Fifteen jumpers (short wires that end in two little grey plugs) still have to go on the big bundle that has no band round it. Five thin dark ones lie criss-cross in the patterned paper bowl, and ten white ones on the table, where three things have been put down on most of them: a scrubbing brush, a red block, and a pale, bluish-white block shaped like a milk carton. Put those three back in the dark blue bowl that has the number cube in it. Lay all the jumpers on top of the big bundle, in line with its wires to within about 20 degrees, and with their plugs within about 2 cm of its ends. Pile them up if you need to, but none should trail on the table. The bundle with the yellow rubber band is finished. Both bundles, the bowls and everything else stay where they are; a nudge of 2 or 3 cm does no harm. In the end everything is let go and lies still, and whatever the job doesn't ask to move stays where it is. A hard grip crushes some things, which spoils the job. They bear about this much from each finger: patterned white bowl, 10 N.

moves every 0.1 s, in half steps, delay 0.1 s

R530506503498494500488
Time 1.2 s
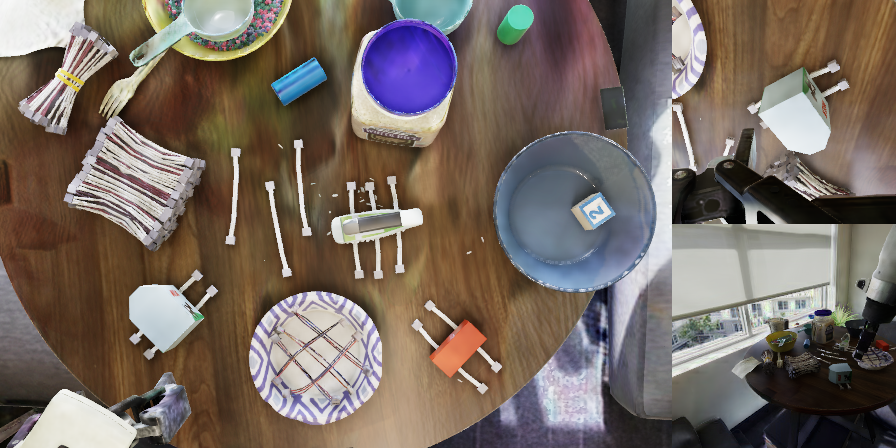C587 R446680219503596526403509478088e482596089

R558512504494488499488
R578516506492484499491
R592518507490482499500
R594520505490480499500
R588520503490480499500
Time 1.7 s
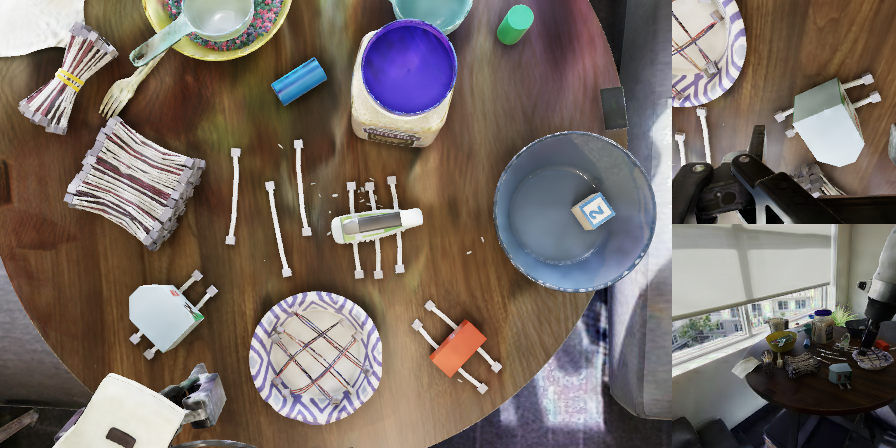C587 R457682220502597524404509472076e484596090

R588520501488480499500
R590520501488480501500
R586518500488480501500
R588518501488480501500
R590518501488478499500
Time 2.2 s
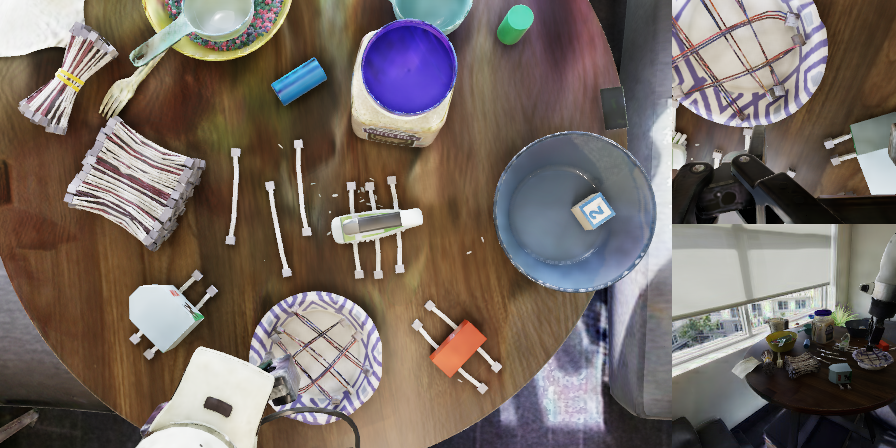C587 R474685222501598519408508461076e486596092

R584516502488480499500
R588514505488480501500
R590512509486478501500
R586510508486480501500
R589512511486480501500
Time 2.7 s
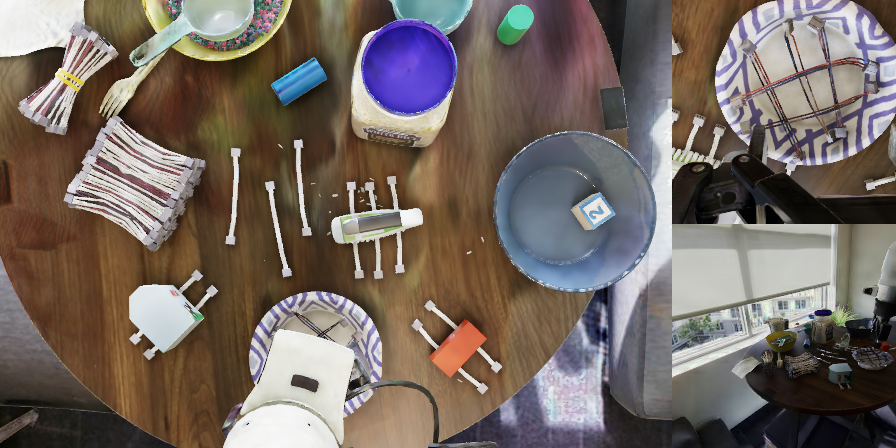C587 R490689222500599514414507450076e488596096

R589514513488478501500
R585512512488480501500
R589512513488480501500
R591512511488480501500
R587512513488480501500
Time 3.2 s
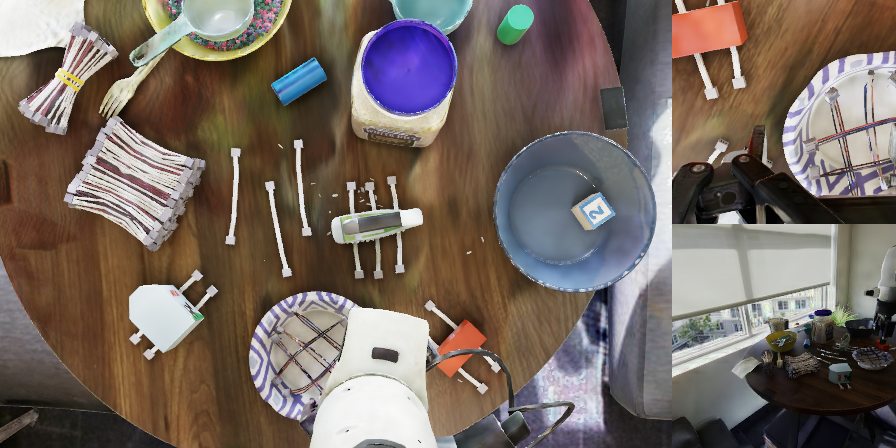C587 R507693223500600508420505441076e490596103

R589514513488480501500
R585516512488480501500
R579516512488482501500
R559510510490486501500
R545516510492490501500
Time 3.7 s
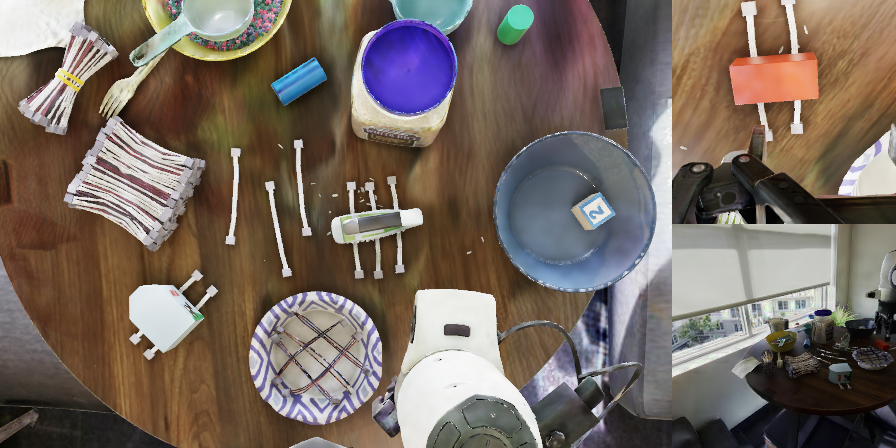C587 R522696224501600502427502432076e492597111

R531520509496494502500
R525524507496496504500
R523522506
R521518508
R521516510
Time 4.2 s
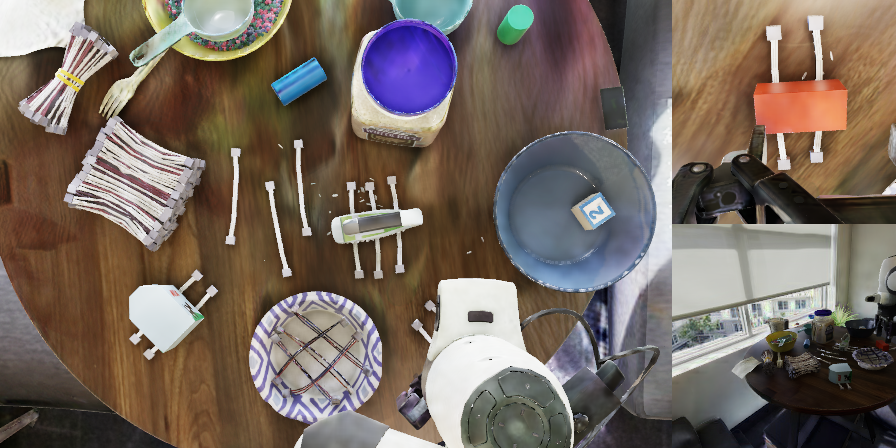C587 R527701224501600499428500430076e493598116

R519514512
R519512512
R519512512
R515510512
R513506511
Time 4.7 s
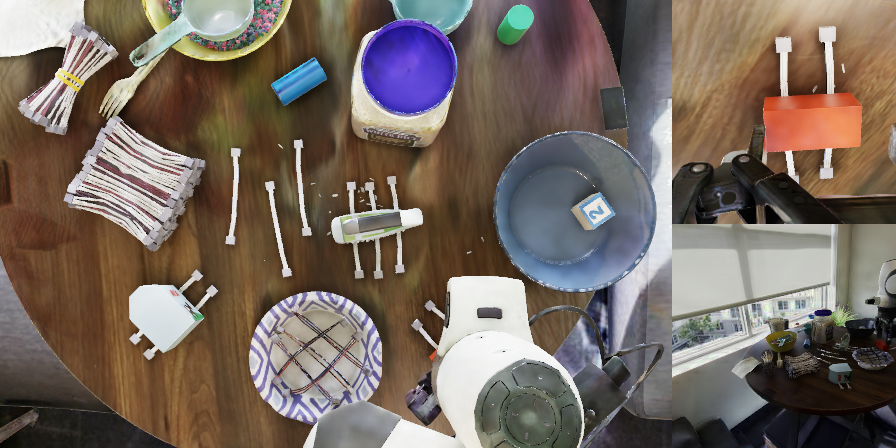C587 R529704224501600498428499430076e494598118

R509502511
R509498509
R507496509
R507496509
R507496509
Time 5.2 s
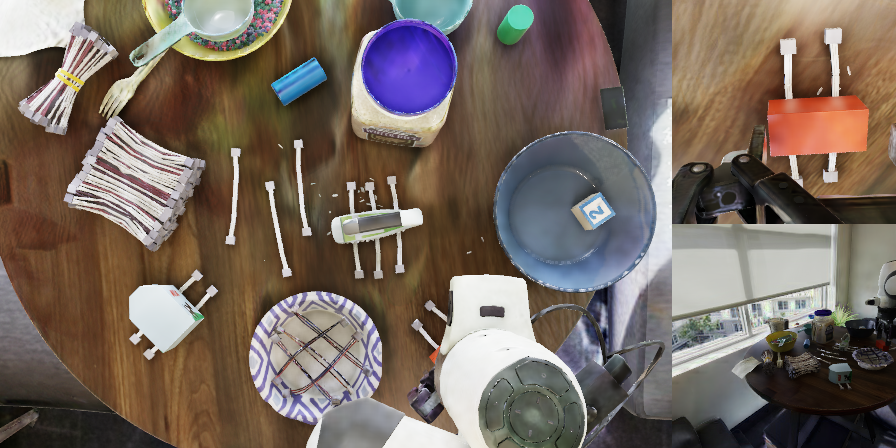C587 R530705225500600498429499430076e494599118

R505498507
R504500504
hold
hold
hold
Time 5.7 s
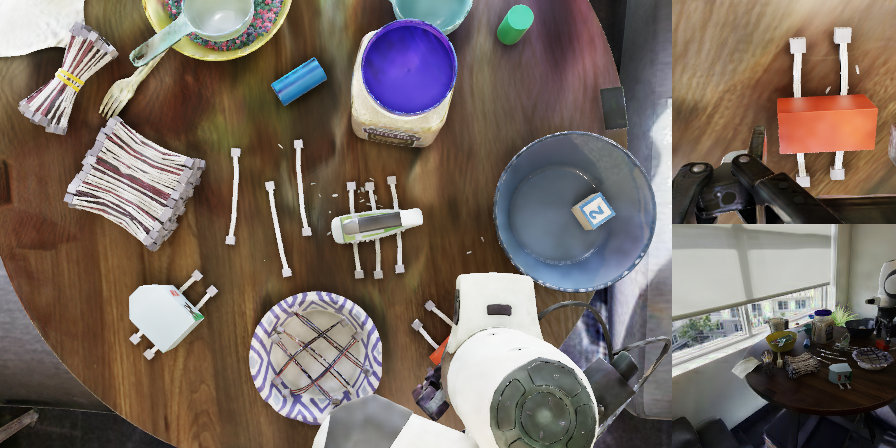C587 R531704226500600499429499430076e494599119

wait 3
R498514498500496500500
R498530498500492500500
R498536498500492500500
R498538496
R499530494
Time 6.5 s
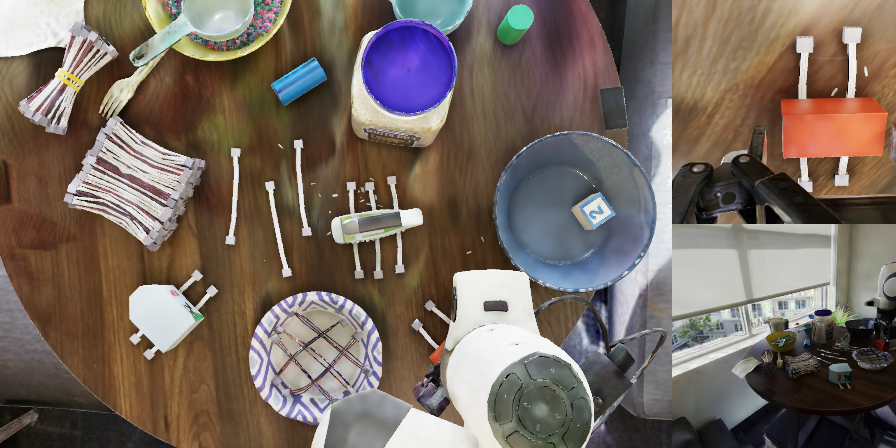C587 R531707226500600499431500428076e494599120

R499520492
R497510492502500500460
R497506492502500500460
R497504490502500500460
R497504490500500500460
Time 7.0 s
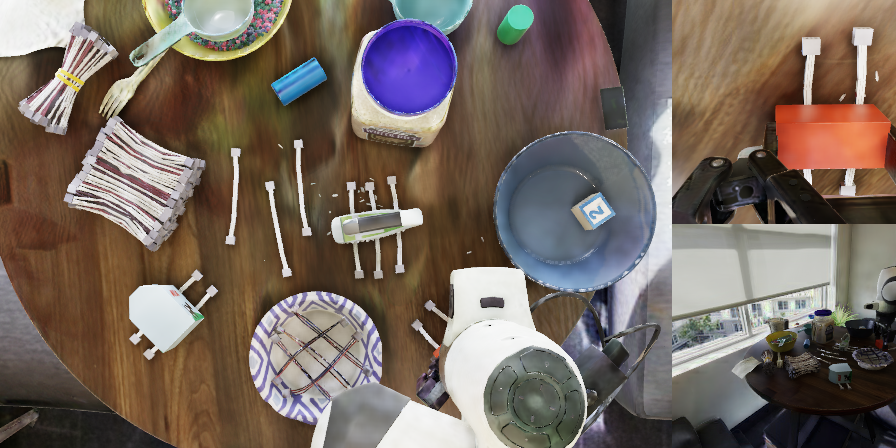C587 R532710227500600499431500427062e494600122

R497504490500500500460
R497504490500500500460
R497504490
R497504490
R497504490
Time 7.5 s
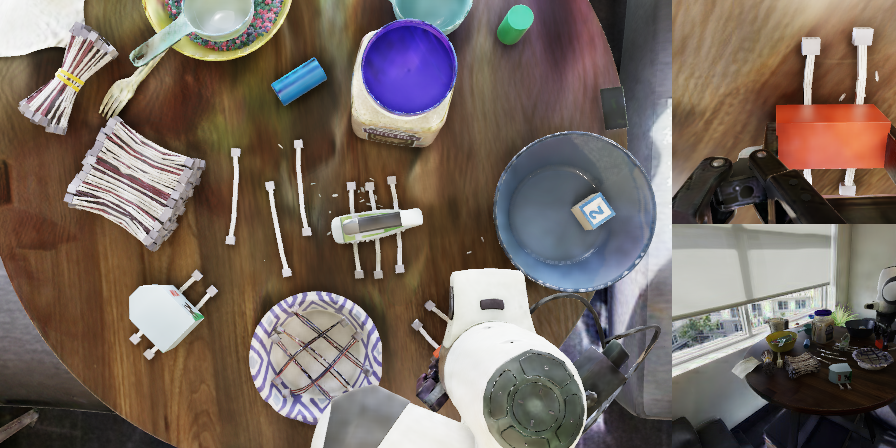C587 R532710227500600500431500427062e494600122

R497504490
R497468490
R497434490
R497398492
R500368498
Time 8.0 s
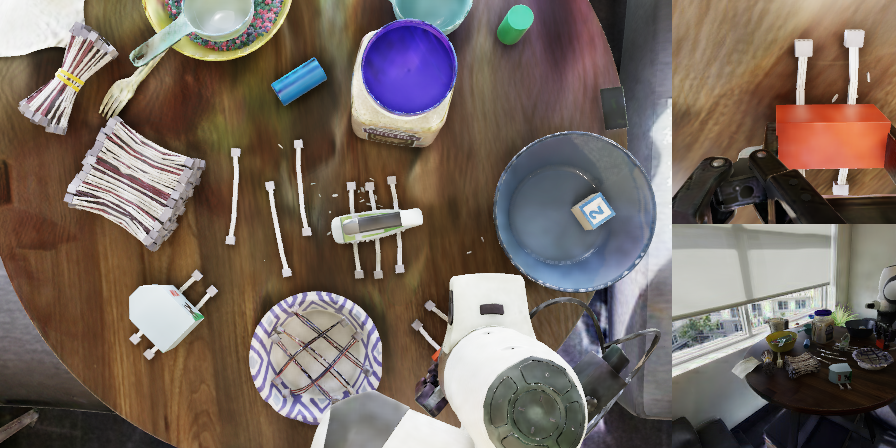C587 R531708226500600500431500427062e494599120

R502388502
R504422504
R506458505
R506478505
R507484507494500495490
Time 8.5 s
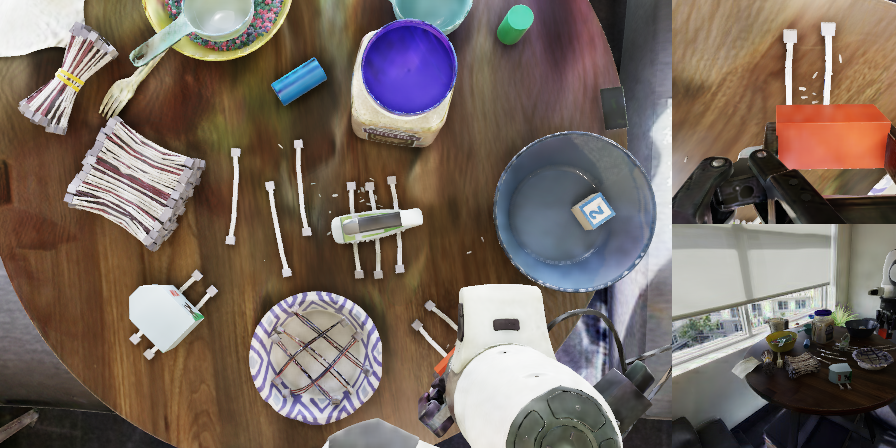C587 R530695225498600501432500427062e494597114

R505484509
R503488510
R503496510
R501500506
R502504502
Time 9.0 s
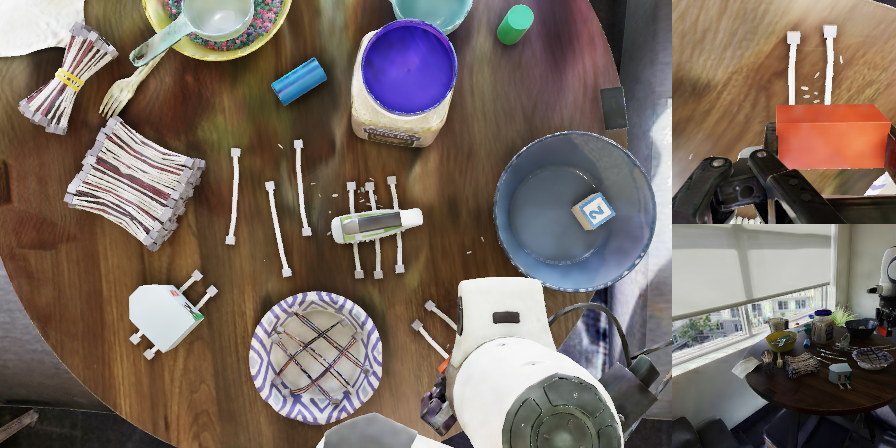C587 R531692225500600499432500427062e494598115

hold
hold
hold
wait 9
R514480523502494500490
R532464547502488500490
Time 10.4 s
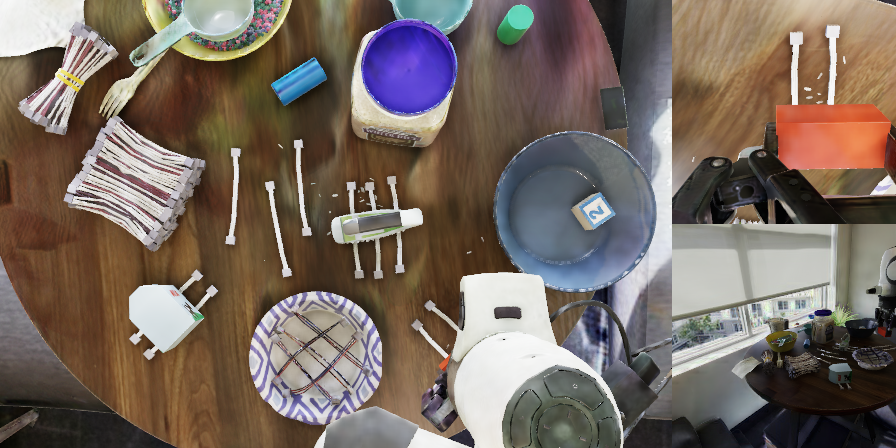C587 R531693226500600499431500427062e494598116

R545468569500472500490
R554482582498456502490
R555504590498446502490
R553518596496442504490
R553522598496440504490
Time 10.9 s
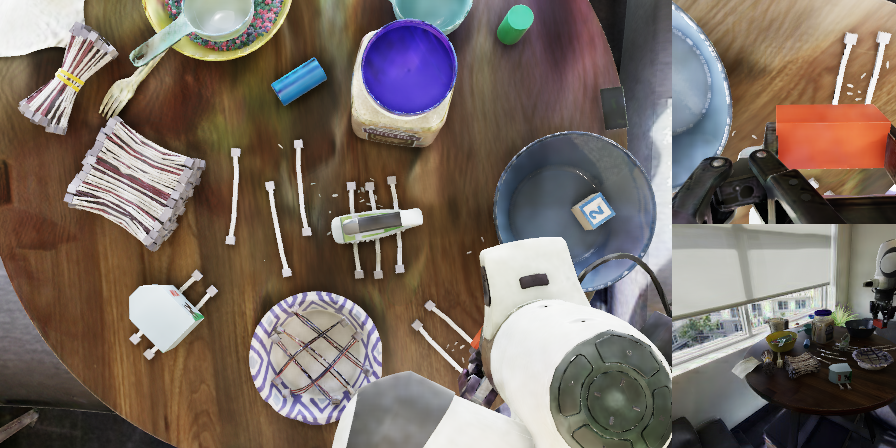C587 R539686235503600501447502416062e495600123

R551520599495440506490
R550518601497440506490
R548516601497438506490
R548520601497438506490
R549524599497438506490
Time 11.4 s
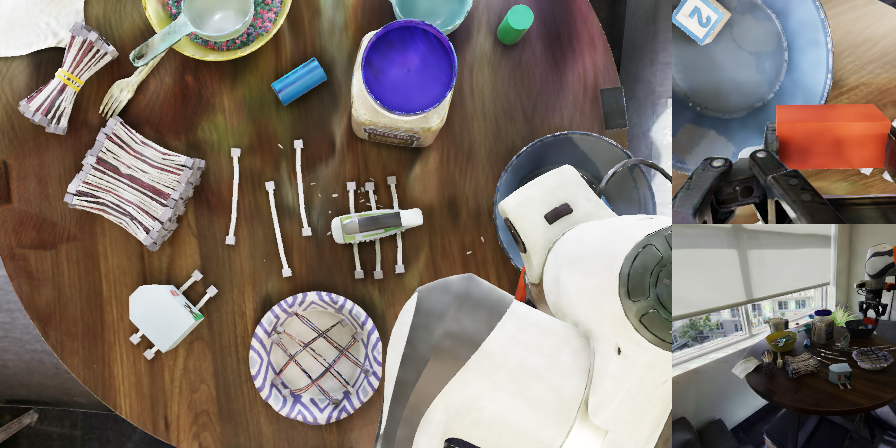C587 R549688249503600500479500402062e500608139

R545548593499452506490
R542568585500466504490
R535578572500476504490
R525580555499484506490
R514570542501488506490
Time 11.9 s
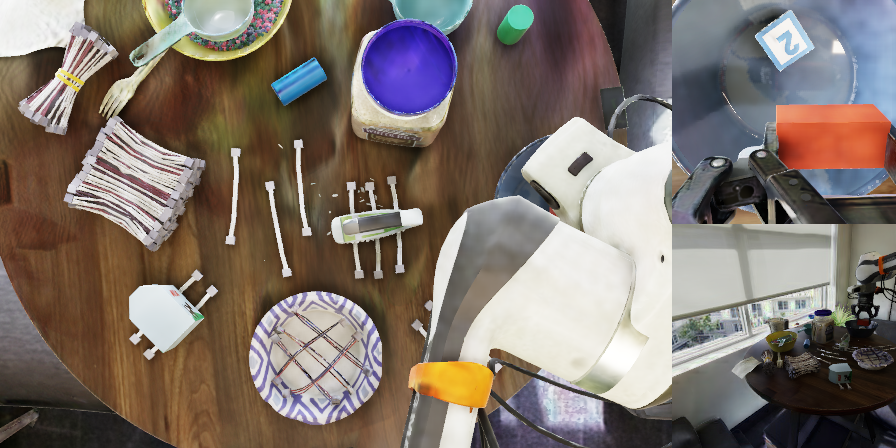C587 R557694259503600499501499400061e506618151

R507560533503492506490
R503550528504494504490
R499542526506494503490
R499538526506494503490
R498536524506494503490
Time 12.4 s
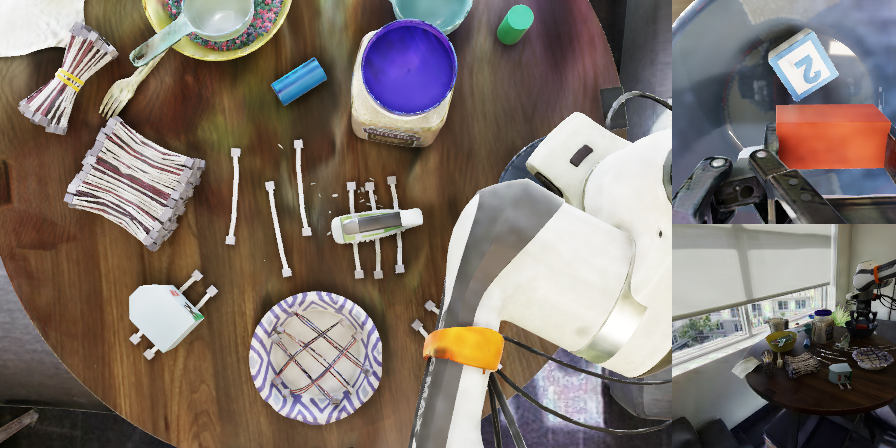C587 R560704262502600497503497400061e508624155

R498536522506494505490
R498538520506494505490
R498538518506494505490
R496532518506494505490
R494528518504494504490
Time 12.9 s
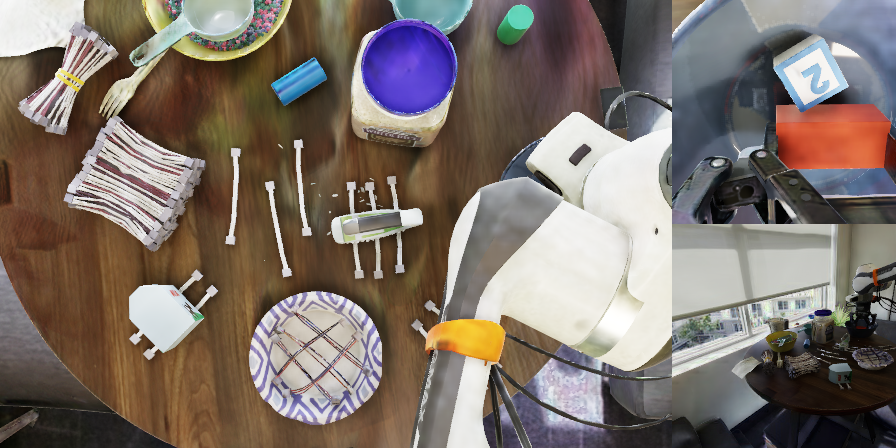C587 R561707262502600498503498400061e509625156

R492522517504494504490
R492520517506494503490
R492518517506494503490
R494518516506494503490
R493518511504496504490
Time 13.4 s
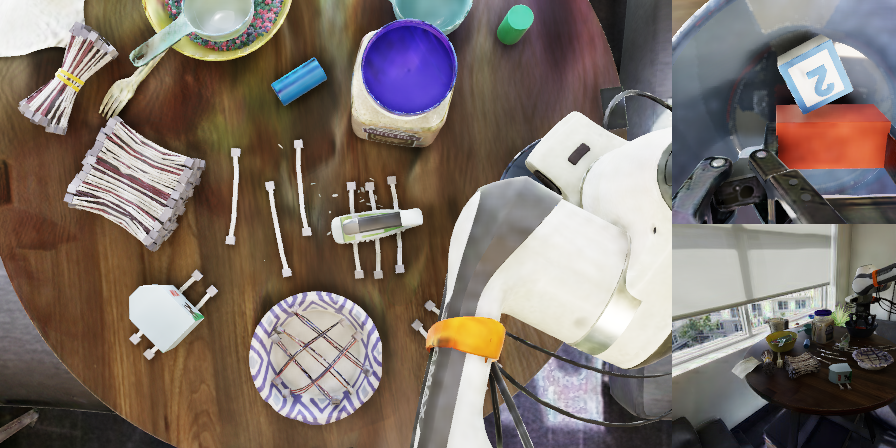C587 R561708263502600499504499400061e509625156

R495514508
R498508504
hold
hold
hold
